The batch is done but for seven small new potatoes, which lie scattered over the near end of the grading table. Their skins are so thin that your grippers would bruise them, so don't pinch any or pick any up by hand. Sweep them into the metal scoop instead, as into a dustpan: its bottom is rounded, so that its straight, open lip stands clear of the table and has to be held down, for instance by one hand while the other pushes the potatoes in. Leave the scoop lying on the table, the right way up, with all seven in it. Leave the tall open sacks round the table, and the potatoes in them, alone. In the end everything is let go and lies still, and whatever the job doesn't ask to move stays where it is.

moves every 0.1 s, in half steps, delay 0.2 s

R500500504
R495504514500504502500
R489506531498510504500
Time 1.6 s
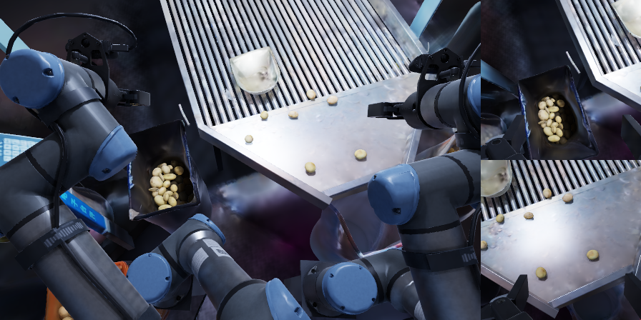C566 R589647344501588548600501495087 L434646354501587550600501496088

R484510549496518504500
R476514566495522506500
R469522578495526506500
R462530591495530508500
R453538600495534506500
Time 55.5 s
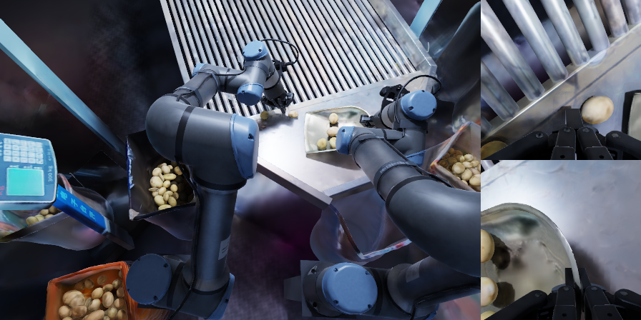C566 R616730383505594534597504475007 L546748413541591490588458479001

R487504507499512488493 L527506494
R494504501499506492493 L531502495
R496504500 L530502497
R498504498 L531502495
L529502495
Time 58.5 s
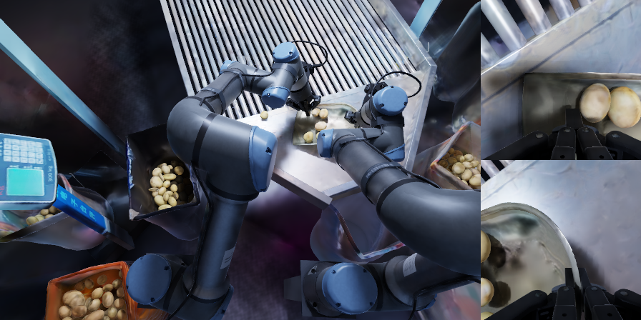C566 R607730386512594533593500464007 L568744407541591490588458479001

R498486502501500506493 L488474505
R500482500501500508493 L483470507
R500484500501500506493 L483470507
R502488498 L490480505
R500496498 L496490504
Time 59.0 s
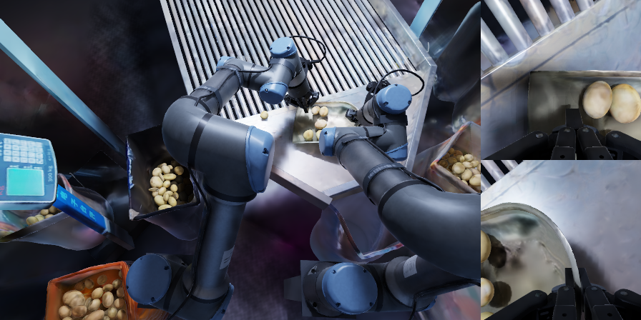C566 R607728386510594534593503464007 L565739408541591490588458479001

L502496502
L502496502
L502496502
L502496502
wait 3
L435502512500496500500
L293510528500490500500
L173520519500482500500
L261516505500488500500
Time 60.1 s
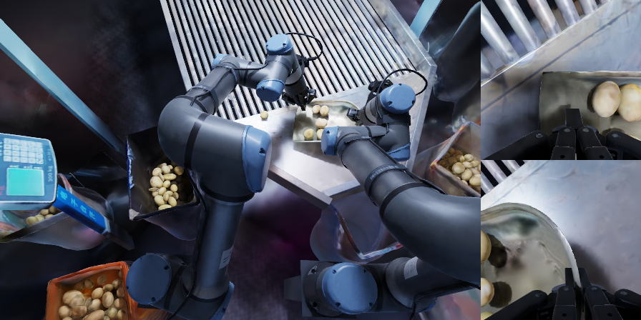C566 R607727386508594534593505464007 L557738410541591491589458480001

L344512488500492500500
L444506493
L455508492
hold
hold
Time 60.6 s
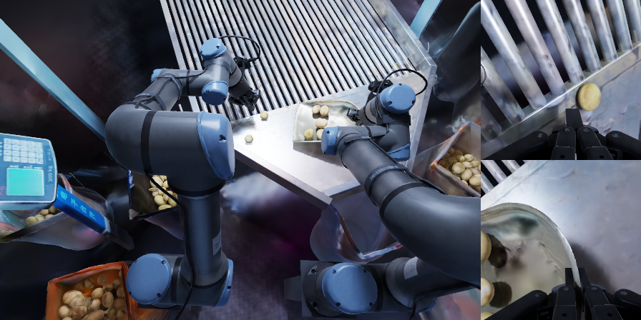C566 R607727386508594534593505464007 L514740411542591494590458487001

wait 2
R496500504 L502512500
R490502505 L504520502
R481504508500500502493 L506524503
R477506512502500504493 L508524503
R473508514 L508524503
R473508514 L508526503
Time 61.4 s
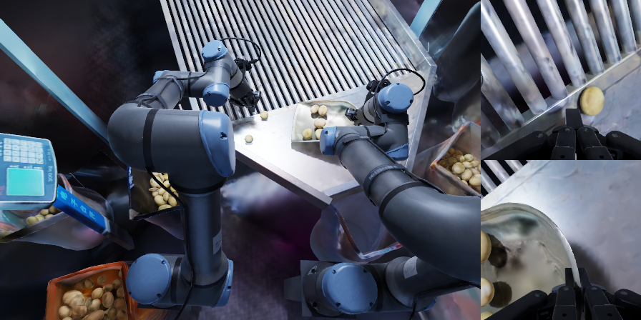C566 R605727387508594534593505464007 L515743411542591494590458487001

R473510512500500502493 L506526501
R475510512 L506526501
R473508512500502504493 L510522497
R473506514 L516518497
R473506514500500498493 L522510496
